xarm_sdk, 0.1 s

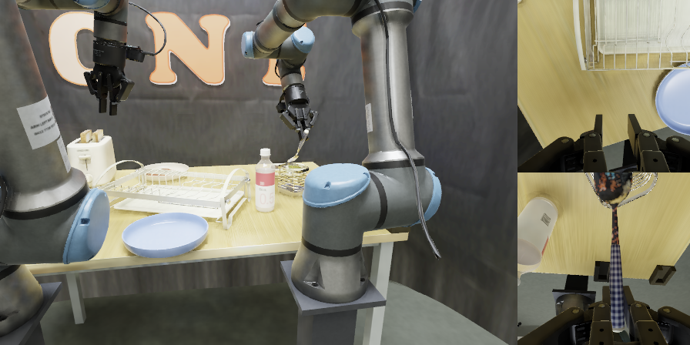R 451 -387 225, -56 -7 -83, 12 -99 0, 14. L 382 178 323, 7 17 -98, -42 -89 -18, 27. Camera -531 -68 398, 95 -16 -28, -17 -99 0
right.set_servo_cartesian([451.2, -386.9, 224.9, -179.8, 34.0, 7.0])
right.set_gripper_position(137)
left.set_servo_cartesian([382.4, 178.2, 322.9, -169.7, 0.5, -25.1])
left.set_gripper_position(259)

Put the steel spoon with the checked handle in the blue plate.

right.set_servo_cartesian([449.8, -386.3, 232.7, -179.8, 33.9, 7.0])
right.set_gripper_position(0)
left.set_servo_cartesian([382.3, 178.1, 322.9, -169.6, 0.5, -25.1])
left.set_gripper_position(258)
